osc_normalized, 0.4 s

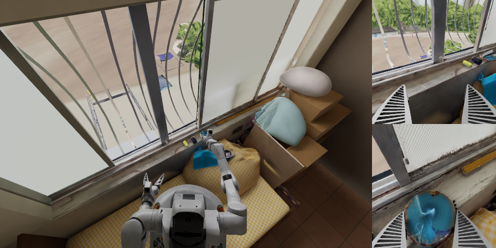R 794 -161 417, 74 4 -67, -1 -100 -8, 99. L 336 258 536, 92 1 -38, 1 -100 1, 119. Camera -104 -6 1675, 64 3 -77, 4 -100 -1

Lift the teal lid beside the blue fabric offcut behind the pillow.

[0.012, 0.047, -0.049, 0.000, 0.000, 0.000, -0.58, 0.000, 0.000, 0.000, 0.000, 0.000, 0.000, -0.99]
